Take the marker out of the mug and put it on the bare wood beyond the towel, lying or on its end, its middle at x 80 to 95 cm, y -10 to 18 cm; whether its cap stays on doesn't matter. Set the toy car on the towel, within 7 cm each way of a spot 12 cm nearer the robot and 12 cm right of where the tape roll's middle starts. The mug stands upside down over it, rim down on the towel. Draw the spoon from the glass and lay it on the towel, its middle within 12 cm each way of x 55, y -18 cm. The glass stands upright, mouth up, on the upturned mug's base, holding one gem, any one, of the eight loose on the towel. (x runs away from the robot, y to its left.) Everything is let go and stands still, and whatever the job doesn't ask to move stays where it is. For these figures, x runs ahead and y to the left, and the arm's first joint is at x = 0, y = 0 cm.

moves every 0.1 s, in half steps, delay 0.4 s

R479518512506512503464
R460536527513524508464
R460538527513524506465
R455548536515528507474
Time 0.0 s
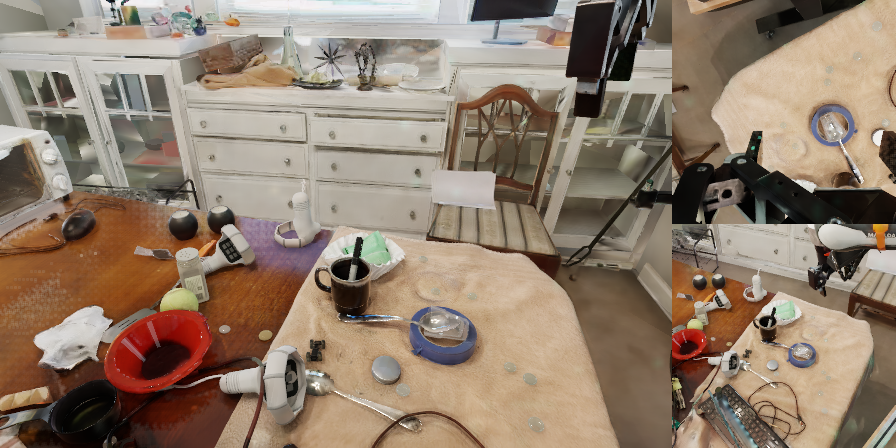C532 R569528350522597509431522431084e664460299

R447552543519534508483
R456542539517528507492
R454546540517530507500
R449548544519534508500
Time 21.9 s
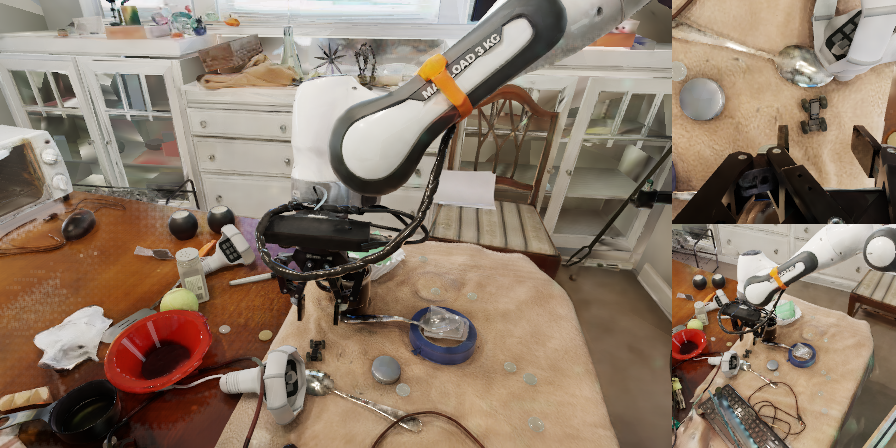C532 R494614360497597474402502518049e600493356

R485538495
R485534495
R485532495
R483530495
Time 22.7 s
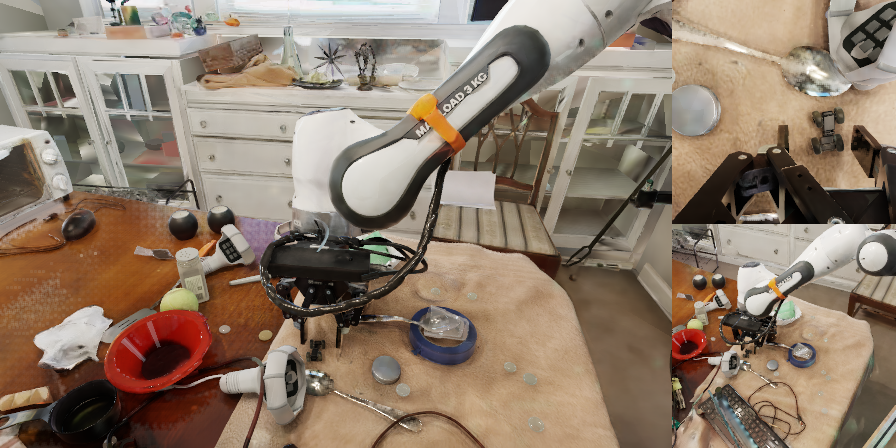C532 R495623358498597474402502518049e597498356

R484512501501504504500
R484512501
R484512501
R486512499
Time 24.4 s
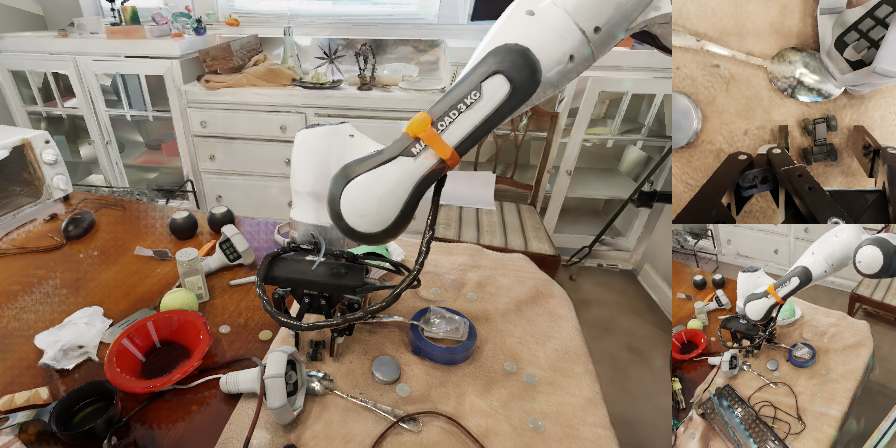C532 R492626357495597475402500519047e595500357

R502500498500500500475
R502500498500500500475
R502500498500500500475
hold
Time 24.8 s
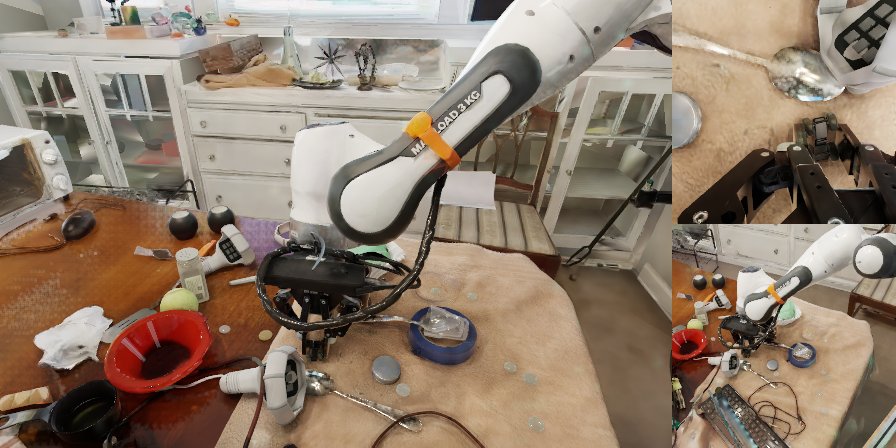C532 R492626357495597475402500519026e596499356

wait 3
R506458499500498500490
R510416500500496500490
R536378501500488500490
R565352500498482498490
R594372499496478497490
R614402499496476497490
R623434496494476497490
R599460492494480497490
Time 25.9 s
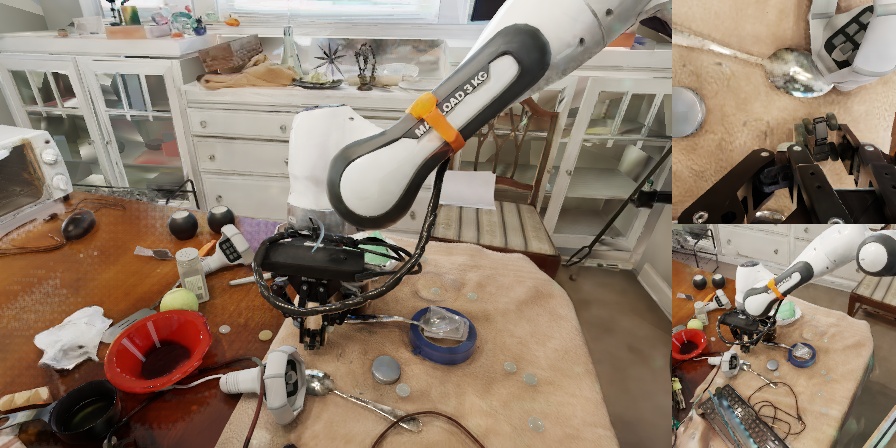C532 R492615358495597476401499516025e599494355

R598474490494480499490
R599480490494480499490
R608482489494478499490
R587480492496482501490
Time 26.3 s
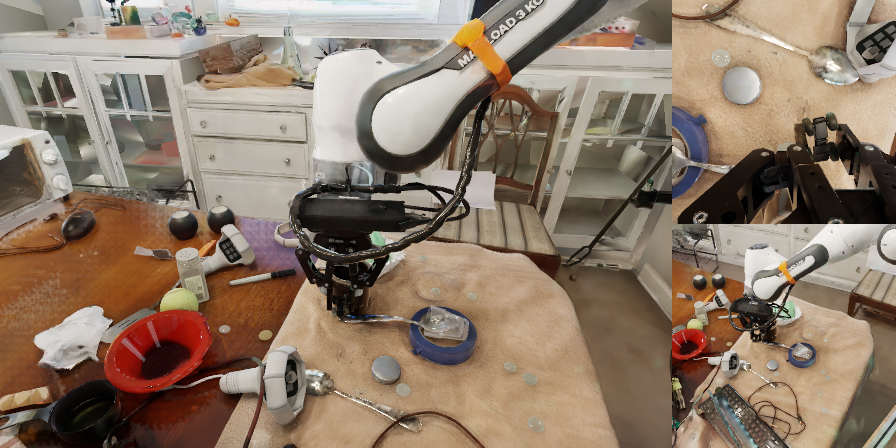C532 R506604361498597476400500506025e609483352

R589480494498482502490
R591480494497480504490
R599480494497478504490
R580480494497482506490
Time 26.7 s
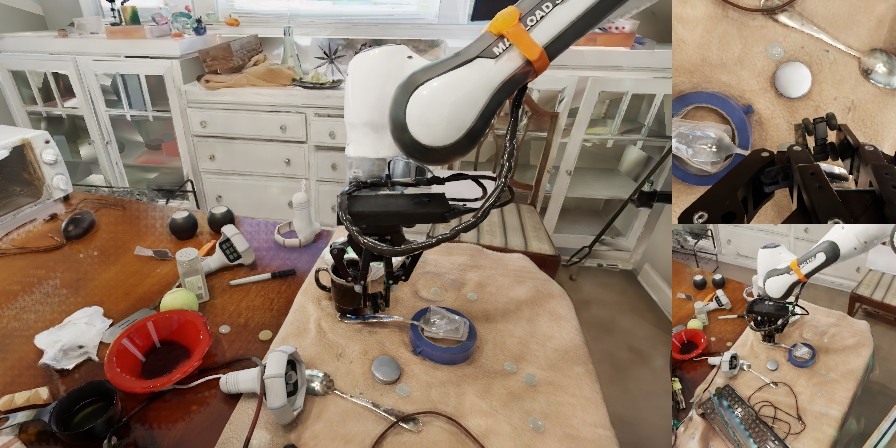C532 R519604361503597475400502498025e615477350

R582482497499482506490
R586482498499480506490
R596482497499478504490
R578482498499482504490
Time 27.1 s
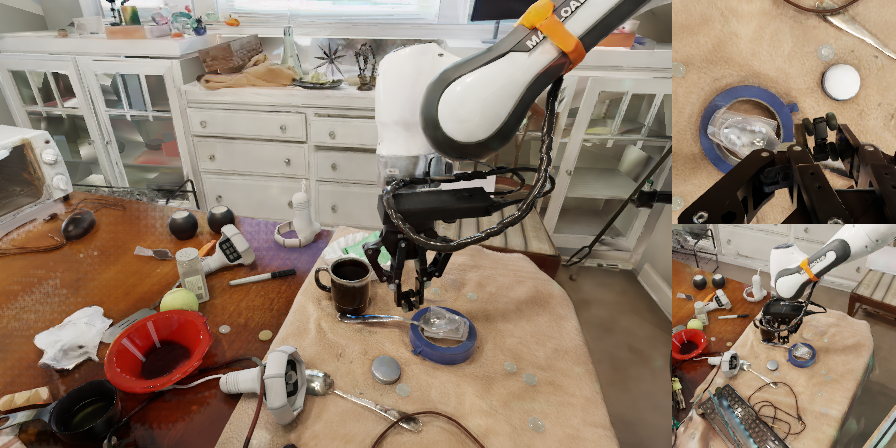C532 R531603361505597474401503489025e621472347

R580482498501482504490
R582482497501480506490
R592484499501478506490
R575484500501482506490
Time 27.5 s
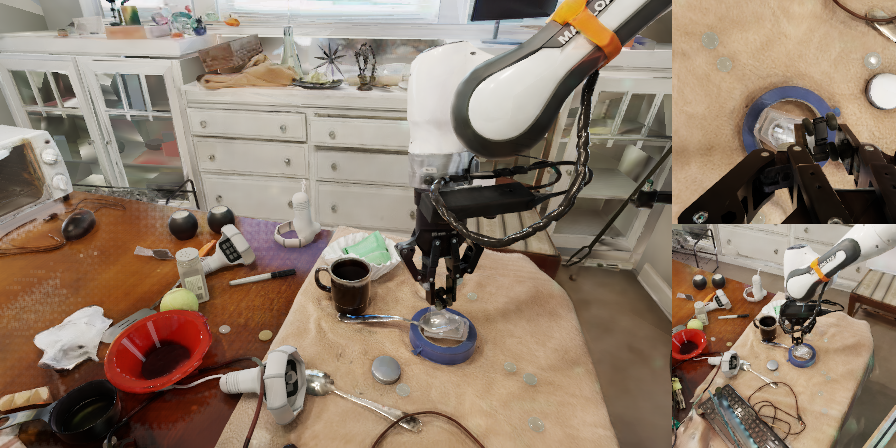C532 R544603362508596474402503480025e626468341

R577488500501482504490
R579494500501480504490
R589500502501478504490
R571498503501482506490
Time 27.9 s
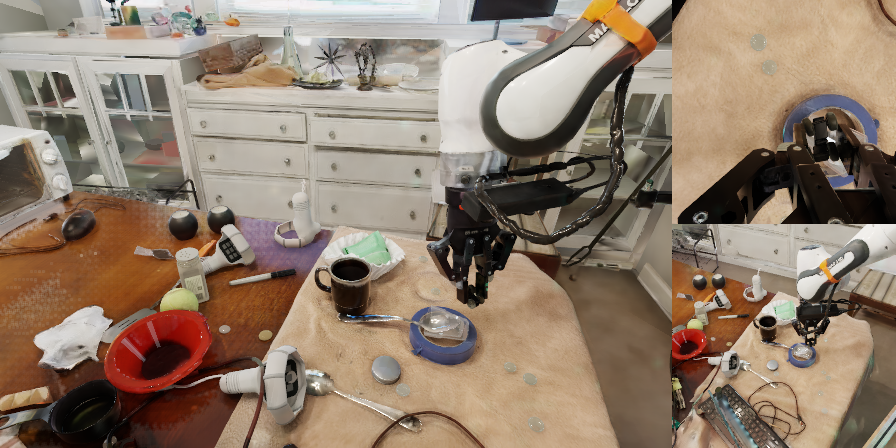C532 R556603363510596474404502472025e630464335

R564516506501484506490
R558534505501484506490
R560552505501484506490
R546544504501486504490
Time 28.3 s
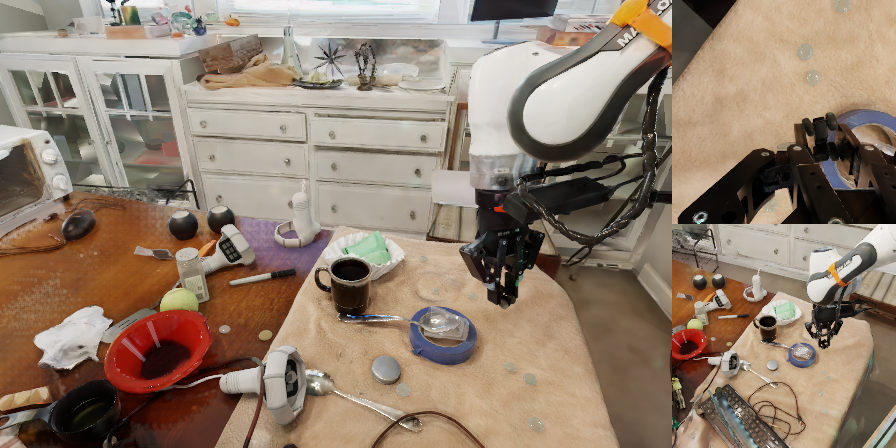C532 R568604363512596475407502463025e633462329

R530550505499488504490
R511552506499490504490
R503556507499490504490
R499554506497494504490
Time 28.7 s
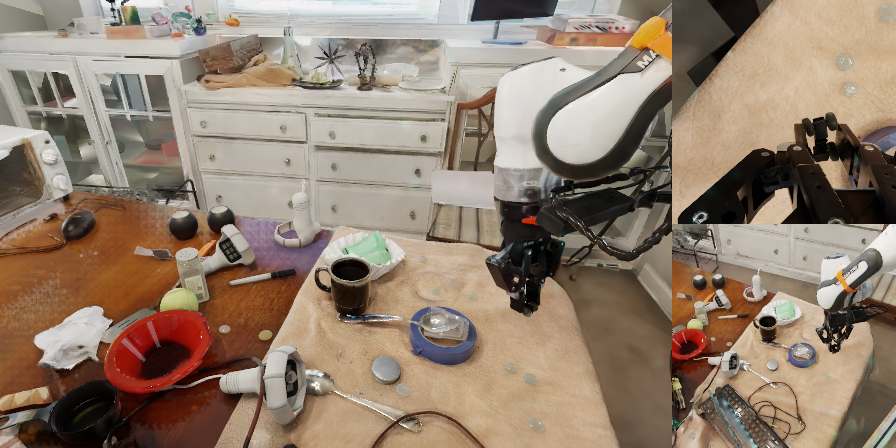C532 R577610363512596477409502458025e634462329

R495548503
R491538502
R489530504
R487526504
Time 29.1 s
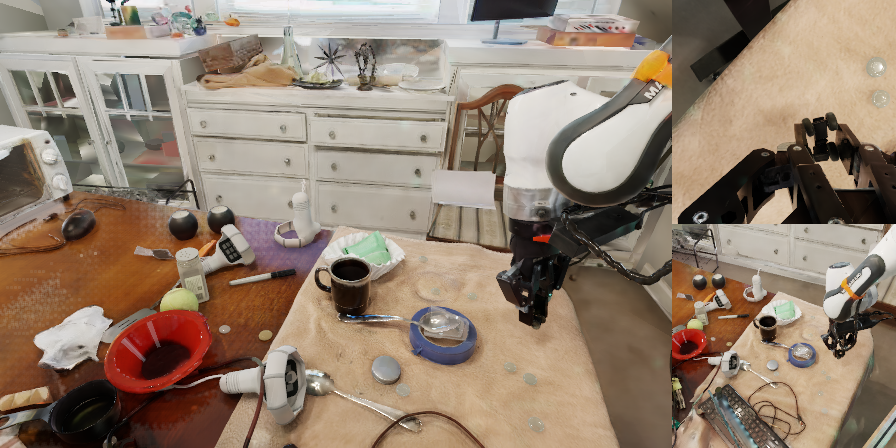C532 R580617364513597478411502455025e633463334

R485522505
R485522505500496502490
R485520505
R484516507
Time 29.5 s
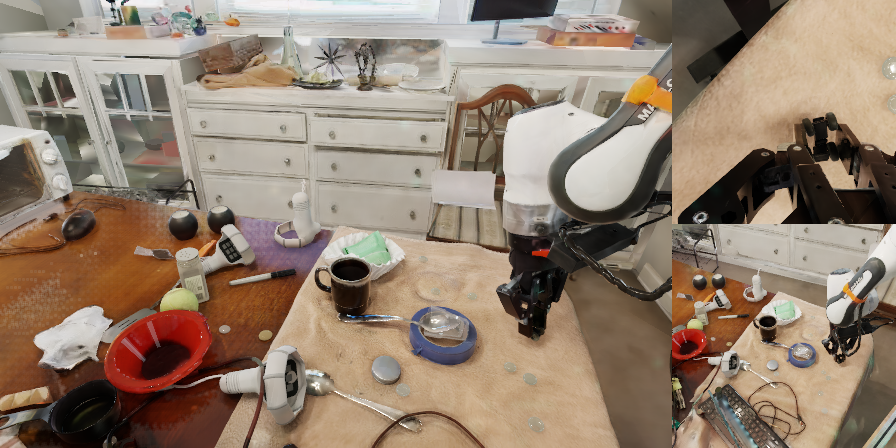C532 R581622363513596477411501455025e632465340

R482510507
R482506509
R482502509
R482500509
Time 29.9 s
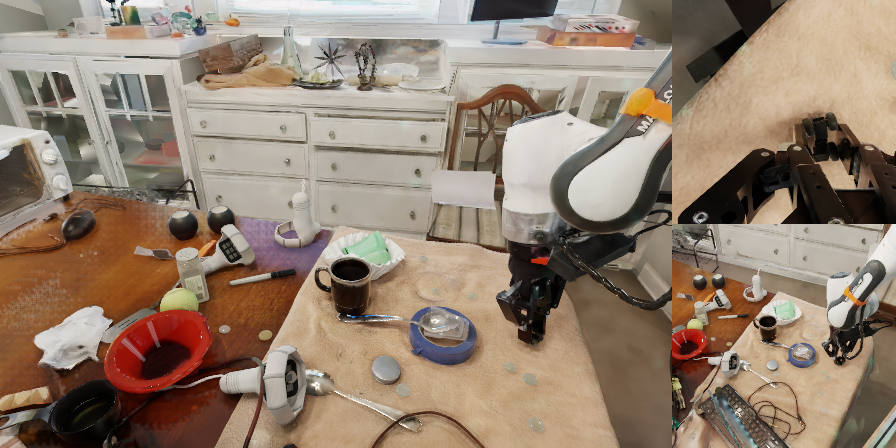C532 R581625363513596477411501454025e631467343

R482500509
R484500507
R491502504
R496502501
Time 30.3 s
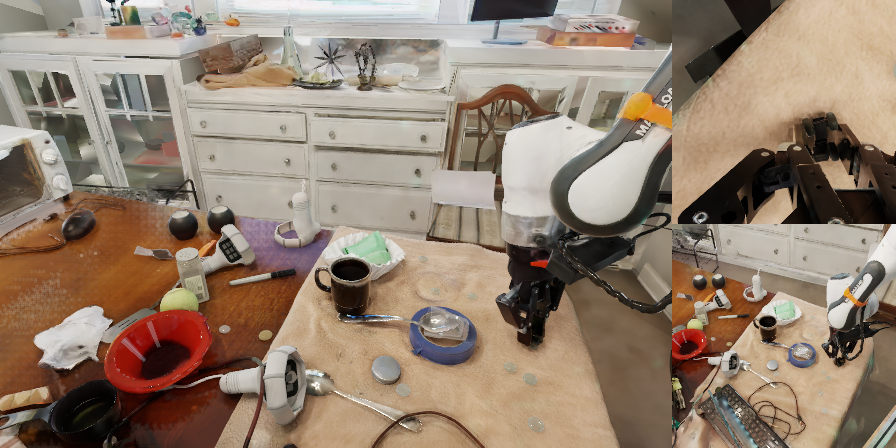C532 R581626363513596477412500453025e631467344

hold
hold
hold
hold
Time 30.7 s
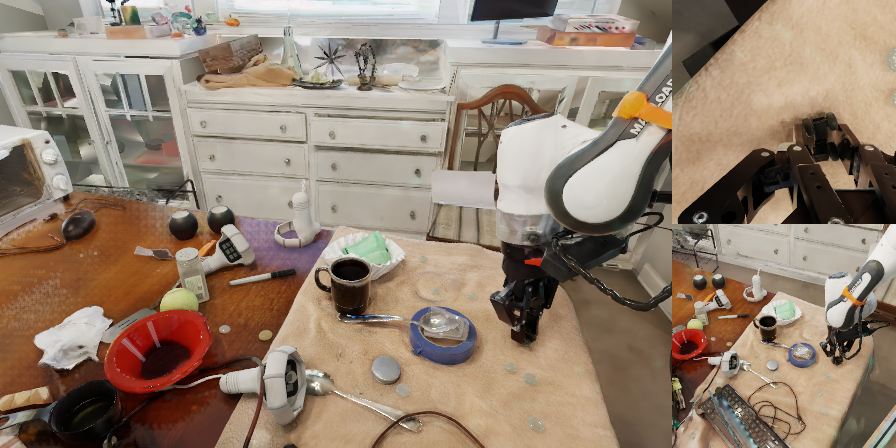C532 R579626364512597477412500453025e631468345

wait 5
R504498501500500498540
R504498501500500498540
R504498501500500498540
R502498500500500500540
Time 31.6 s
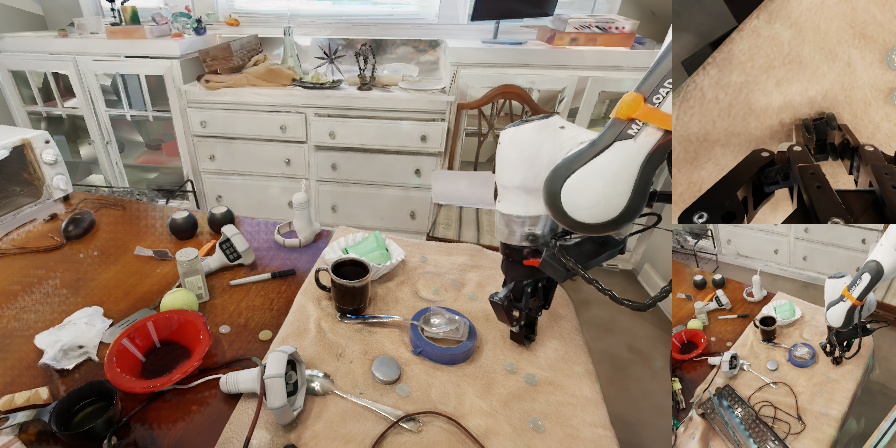C532 R579626364512597477412500453025e631468345

R502498500500500500540
R502498500500500500535
R502498500500500500527
R502498500500500500519
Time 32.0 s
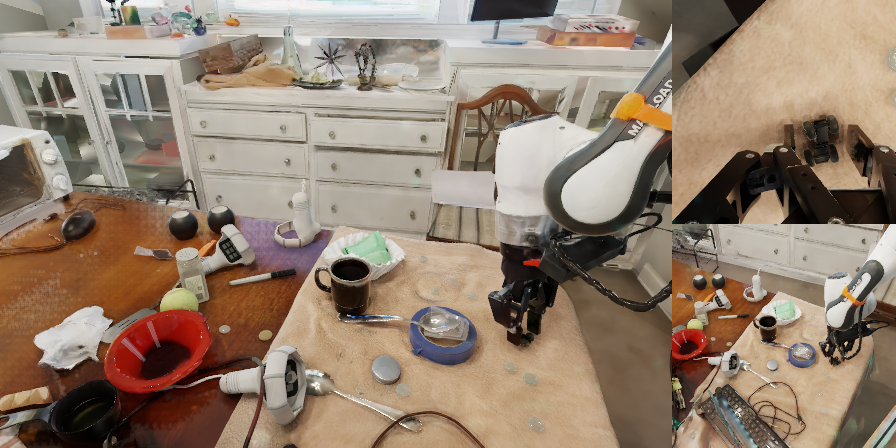C532 R579626364512597477412500453049e631468345

R500498500500500500510
R500498500
hold
hold
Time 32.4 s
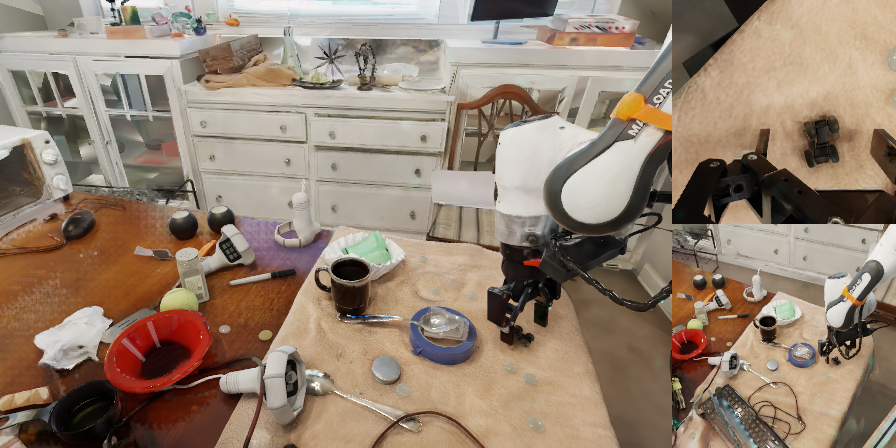C532 R579626364512596477412500453083e631468345

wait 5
R500462500502500500500
R500422500506502503500
R494382501509502506500
R493354503515500507500
R480350507525500507500
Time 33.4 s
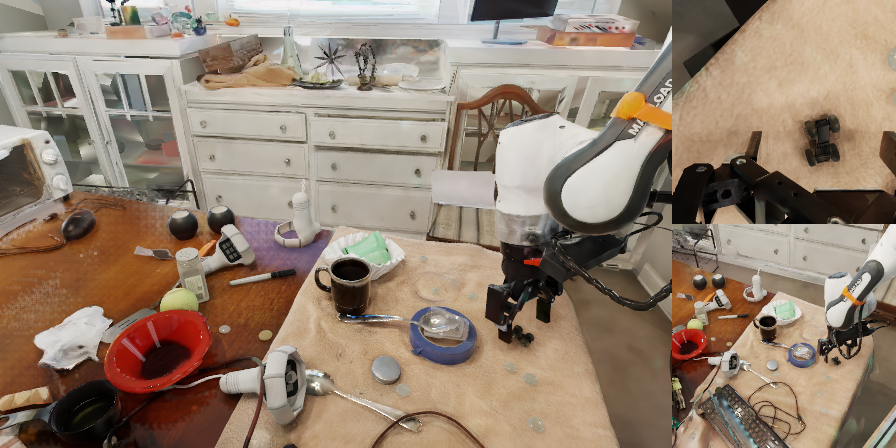C532 R579626364513596477411500453085e631467342

R468356510531500508500
R451390509533502510500
R439422509530502512500
R433448512528506511500
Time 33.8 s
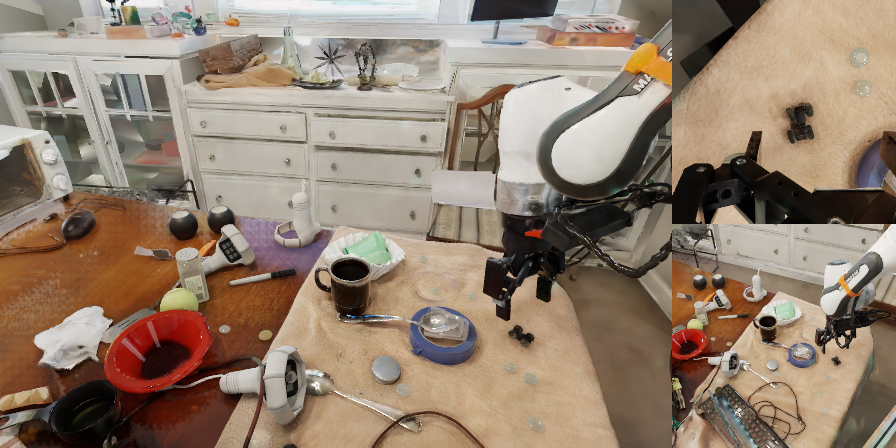C532 R574608365509598480411499455085e634462327

R422472516526508513500
R409484522528508513500
R400492526528506513500
R393498527526506513500
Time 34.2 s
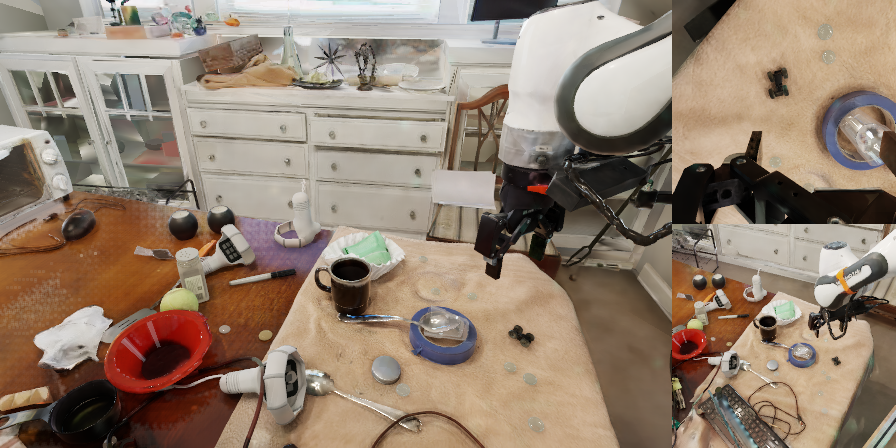C532 R566592366504600496411502455085e638459308

R389504528524506515500
R385508528523506517500
R379514527521504520500
R376520522520504522500
